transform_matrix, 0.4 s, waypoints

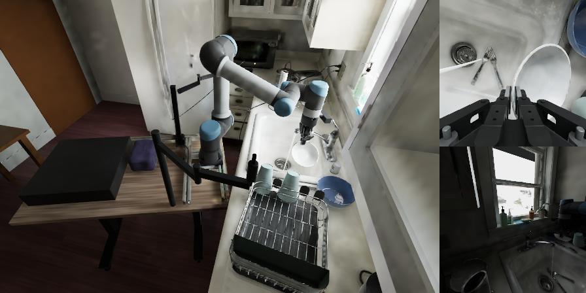R 467 -151 187, 0 -4 -100, -3 -100 4, 6. Camera -25 -951 877, 6 75 -66, 100 -8 0
matrix: 0.999 -0.033 0.000 0.467 -0.033 -0.998 -0.044 -0.151 0.001 0.044 -0.999 0.187; gripper: 0.006

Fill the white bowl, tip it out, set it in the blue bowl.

matrix: 0.998 -0.054 -0.013 0.551 -0.055 -0.949 -0.311 -0.243 0.005 0.311 -0.950 0.190; gripper: 0.000
